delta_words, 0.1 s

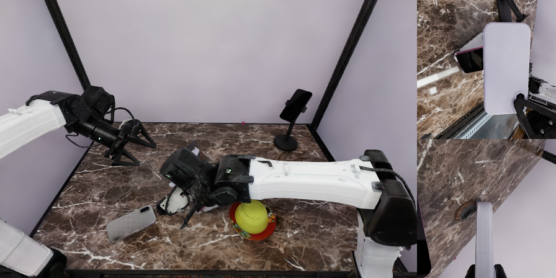R -65 454 366, -37 60 71, -66 -71 26, 13. L -186 420 417, 77 64 0, 64 -77 1, 94. Camera 660, 1 65 76, 100 -1 0

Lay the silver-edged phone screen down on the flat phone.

R left 3 up 5 away 1 tipaway 1 cw 1 tipleft 1 close 13 L right 0 open 1
